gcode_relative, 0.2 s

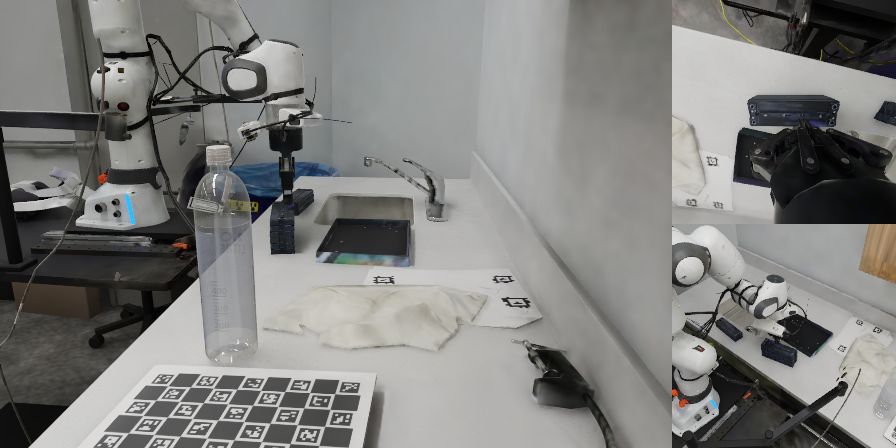R 397 -82 99, -1 0 -100, -19 98 0, 5. Camera 635 -1264 387, -10 95 -28, 99 11 -1

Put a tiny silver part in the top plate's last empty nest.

G91 G1 X0.0 Y0.0 Z-0.5 A0.0 B0.0 C0.0 S0.0
